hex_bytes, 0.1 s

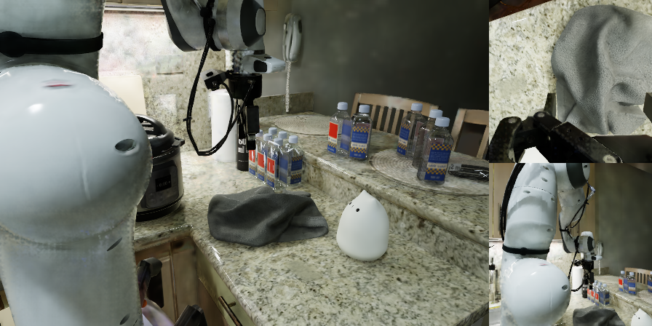R 4 240 761, 1 100 0, -21 1 98, 89. Camera 706, 0 35 94, 100 0 0

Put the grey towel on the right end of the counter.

7FA814849800800800000
